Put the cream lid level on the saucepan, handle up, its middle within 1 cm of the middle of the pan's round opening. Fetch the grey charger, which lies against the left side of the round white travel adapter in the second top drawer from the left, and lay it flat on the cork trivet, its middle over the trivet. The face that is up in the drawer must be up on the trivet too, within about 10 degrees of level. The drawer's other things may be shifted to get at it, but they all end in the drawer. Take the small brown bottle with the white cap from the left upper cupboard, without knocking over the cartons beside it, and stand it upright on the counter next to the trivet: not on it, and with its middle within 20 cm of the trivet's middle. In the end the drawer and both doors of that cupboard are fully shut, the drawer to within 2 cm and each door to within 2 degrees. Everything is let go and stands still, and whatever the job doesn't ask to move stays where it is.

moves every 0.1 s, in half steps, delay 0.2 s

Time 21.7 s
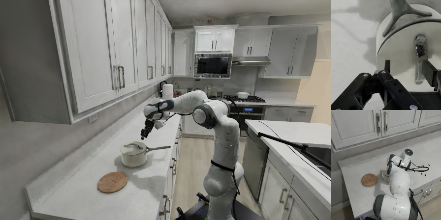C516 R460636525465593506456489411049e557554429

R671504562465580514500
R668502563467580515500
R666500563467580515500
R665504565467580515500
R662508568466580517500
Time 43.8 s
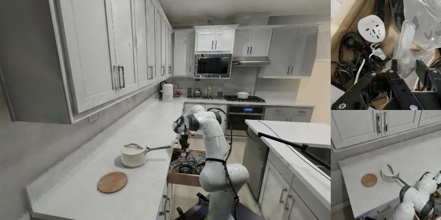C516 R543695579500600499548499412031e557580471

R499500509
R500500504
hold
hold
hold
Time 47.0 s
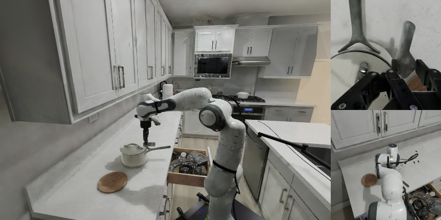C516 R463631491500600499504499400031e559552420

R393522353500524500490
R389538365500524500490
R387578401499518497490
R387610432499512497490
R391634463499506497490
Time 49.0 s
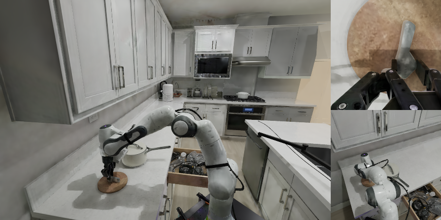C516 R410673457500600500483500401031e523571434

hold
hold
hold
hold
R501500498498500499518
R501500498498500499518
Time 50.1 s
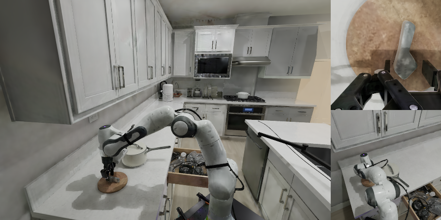C516 R410673456500600500484500401050e523571433

hold
hold
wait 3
R506462499
R508424498
R547380492
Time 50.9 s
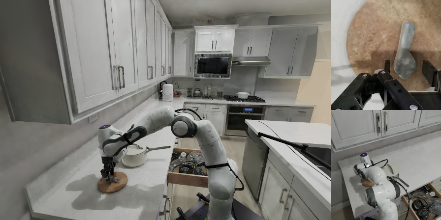C516 R410673456501600500483500401050e524570433

R586348483
R636342479
R675352477502498501500
R710380499503506499500
R730406521502514497500
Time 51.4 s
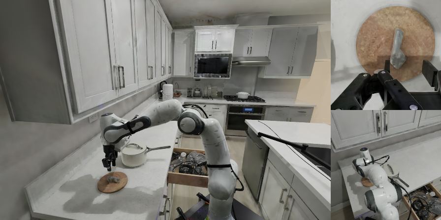C516 R417651455501600498482498402050e533563428

R738446564501528491500
R737476596497538489500
R727500620494546487500
R717514628491552488500
R709516630491554488500
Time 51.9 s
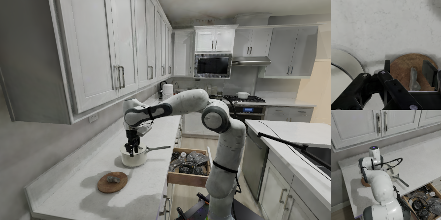C516 R454634465505600496466498406050e558551416

R701516628491554488500
R700516622493554489500
R699518619495554490500
R702526614498552492500
R705534609500552493500
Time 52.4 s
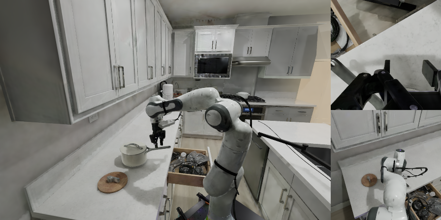C516 R491636492510598485434495425050e566550416

R707548599501552498500
R707558591503550502500
R706574586507548507500
R704584580510546511500
R703596572511542516500
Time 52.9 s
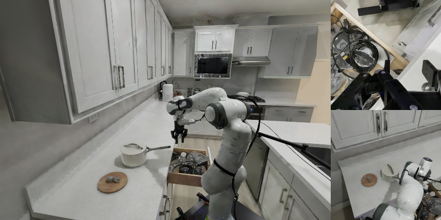C516 R530641514504598479412494454050e571550419

R697602566513542520500
R694604562514542523500
R693606561514542523500
R693606564514542523500
R694606567515542521500
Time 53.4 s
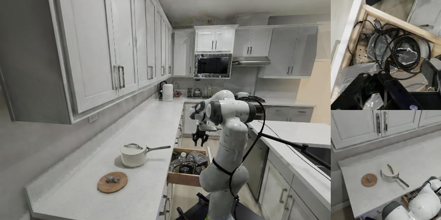C516 R570657529487598486403484482050e576552425

R694614571514540523500
R692620575513538525500
R658654572513532536500
R624686566513524548500
R571714549510512560500
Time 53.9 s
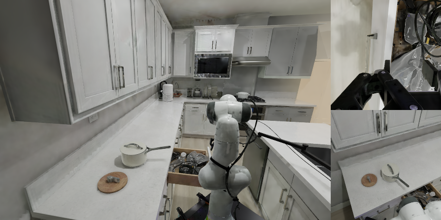C516 R604675539465594501407465509050e581559443

R532728539510504567500
R496698533511500558500
R474660531509498546500
R460596530506498528500
R453544530506498513500
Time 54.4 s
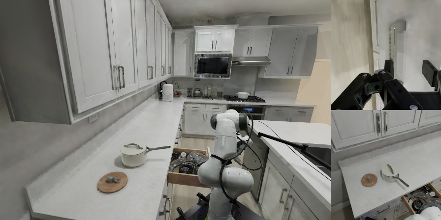C516 R613711545433574511428432514050e596582470

R451508526504498505500
R453494518
R421494517502500504500
R385496518503502507500
R343498522503504511500
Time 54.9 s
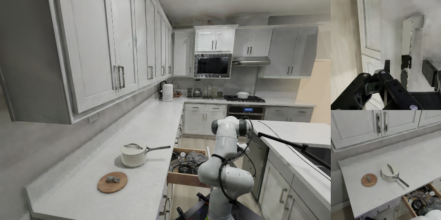C516 R606721549426567511434426511050e599593476

R309498523502504513500
R290494520502502513500
R285492517502502513500
R288490514502502513500
R299490512502504513500
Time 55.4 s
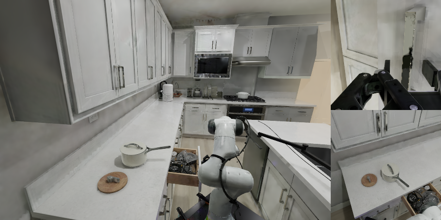C516 R580722556421560513441420509050e593593478

R312490510502504513500
R322492507500504512500
R341498505499502509500
R356504504499502509500
R391510501
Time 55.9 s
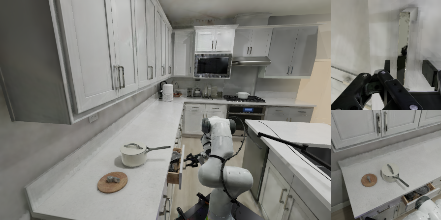C516 R541719562414550514451413507050e583593480

R421514502
R448516503
R464518506499504494500
R471518505499504494500
R468518506497504493500
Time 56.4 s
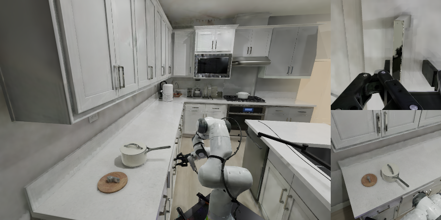C516 R520718563411544513456410506050e577594482

R476518504497504493500
R485518502497504493500
R490518501497504493500
R496518500497504493500
R498518499497504493500
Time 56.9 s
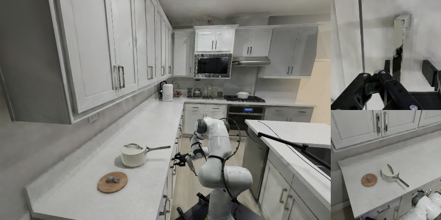C516 R516718564411544513456410506050e575595482

R498516499497504493500
R498514496497504493500
R499510494
R497506493
R495502492
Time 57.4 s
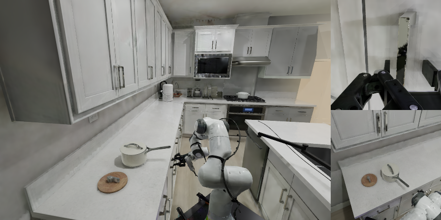C516 R516720565412546515454411507050e575595483

R495500492
R495500492
R495498492
R495498492
R495498492
R495498492
R497496493
R497496493
R524476489
R550458484
R584416475504496498500
R618378465507494493500
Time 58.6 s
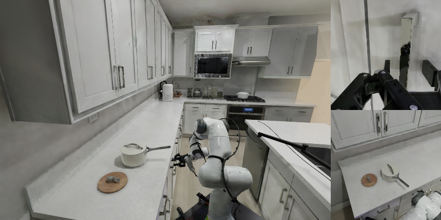C516 R516720565413547515453412508050e575594482

R609332450519488477500
R583302434532482461500
R542282418540478447500
R518280407546474437500
R507284398548472434500
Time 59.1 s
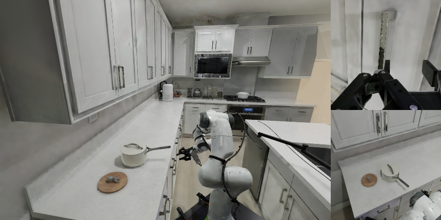C516 R528700563418555516444417497050e576578470

R510290398548474434500
R512296401548476438500
R514302405548476442500
R507308410546476453500
R499312415544476459500
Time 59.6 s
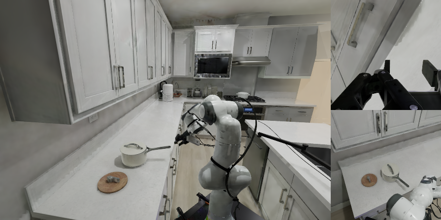C516 R523660551442577524421452463050e570554433

R490316421542476467500
R483320426540476473500
R471326430537474483500
R463330430531474491500
R453334435526472500500
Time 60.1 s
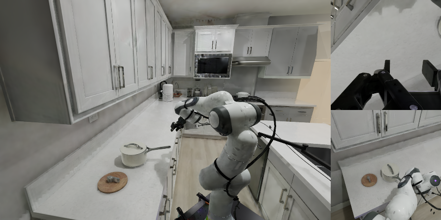C516 R514623538453579539422483440050e572550400

R443334441525470506500
R433334449523466512500
R426334452520464517500
R421334456520462522500
R418332461518460523500
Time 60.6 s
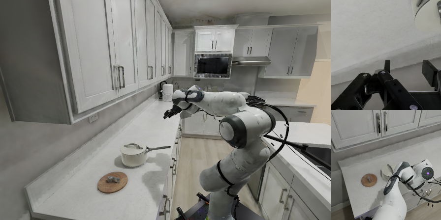C516 R498590525442568544434492426050e577554386

R417332463518460523500
R415330466518460523500
R412332471520460524500
R409332476520460524500
R407334480521460523500
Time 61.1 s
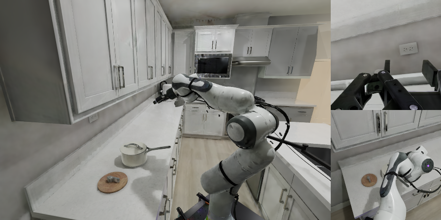C516 R479558513422551536453491412050e582554387

R405334483521460523500
R395358494521466520500
R386382505520470517500
R385430522517478511500
R386462535513484506500
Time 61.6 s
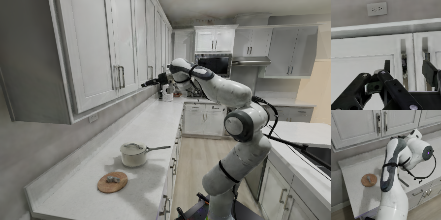C516 R459528503408532522475494403050e580551396

R395490548511492502500
R406502552512496500500
R415508553510498499500
R421510552510500499500
R437506548510502499500
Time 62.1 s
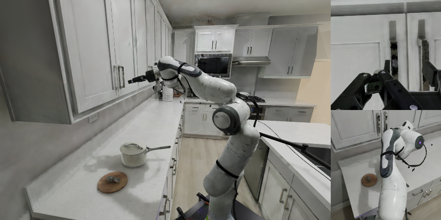C516 R438525502405528514484496401050e571550408

R451504545510502499500
R473498540511502497500
R491494534511502497500
R500492531509502496500
R505494526509502496500
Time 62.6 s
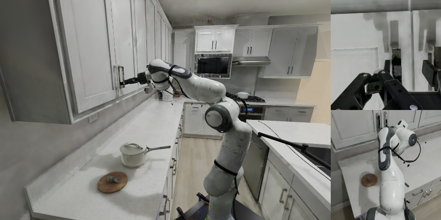C516 R426527504405527514484495401050e565550415

R506496528509502496500
R507498530509504496500
R509498531509504496500
R509498531508504495500
R510500532508502495500
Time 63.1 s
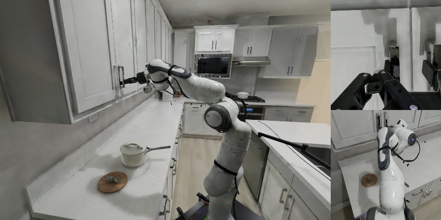C516 R425527503404526514485496401050e564550415

R510500532508502495500
R509500531508502495500
R507500526505502496500
R505500515
R504500505
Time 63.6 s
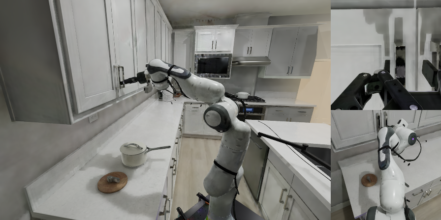C516 R426527506405527516483499401050e564550416

hold
R501500494
R501502494
R500502496
hold
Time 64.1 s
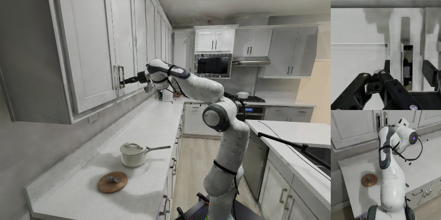C516 R426526508405528517483500401050e563551417

hold
hold
hold
R503500499500500500460
R503500499500500500460
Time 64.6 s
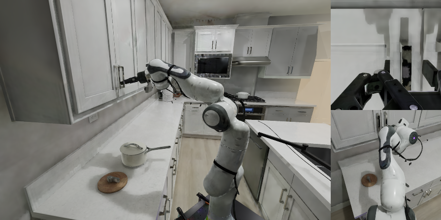C516 R426527507405528516483500401050e563551417

R501500498500500500460
R501500498502500501464
R501500498502500501473
R501500498500500500483
R500500496499500502487
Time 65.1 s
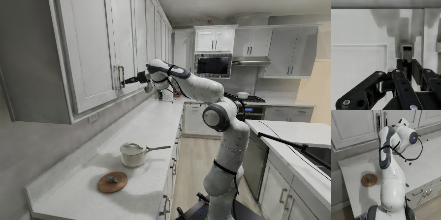C516 R426527508405528516483500401015e563551417

R500500496499500502487
R500500496499500502487
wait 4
R534500495499494502490
R567500495499490502490
R613500500500484500490
R649500503498480499490
R670500514499480497490
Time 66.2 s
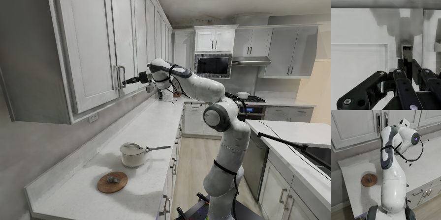C516 R429527508405527513487500401013e565550416

R679500527498480499490
R673500540498482499490
R664500548498482499490
R651500556498480499490
R641500562498478499490
